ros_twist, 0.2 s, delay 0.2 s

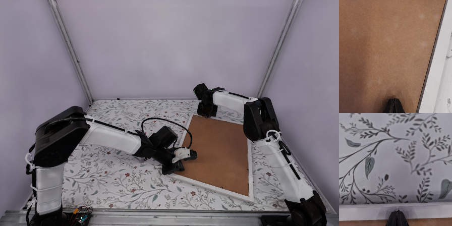R 553 -194 37, 51 -18 -84, -32 -95 1, 0. L 205 -31 27, 3 -62 -78, -100 -2 -2, 0. Camera -179 3 650, 77 2 -63, 2 -100 -2

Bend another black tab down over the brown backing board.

right_twist: {linear: {x: 0.000, y: 0.000, z: 0.000}, angular: {x: 0.00, y: 0.00, z: 0.00}}
right_gripper: {position: 0.000}
left_twist: {linear: {x: 0.000, y: 0.000, z: 0.000}, angular: {x: 0.00, y: 0.00, z: 0.00}}
left_gripper: {position: 0.000}
